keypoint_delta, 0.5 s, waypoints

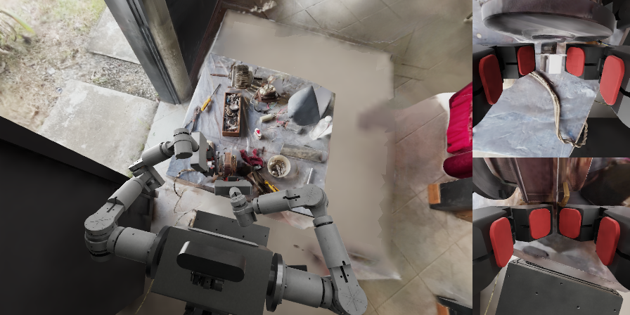R -45 1278 275, -11 91 39, 99 11 2, 2. L -146 1251 354, 17 99 -1, -2 -1 -100, 22. Camera 1303, 0 95 30, 100 0 0

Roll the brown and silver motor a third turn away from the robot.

R504490499504501498495500498 L500501501501499511500499491
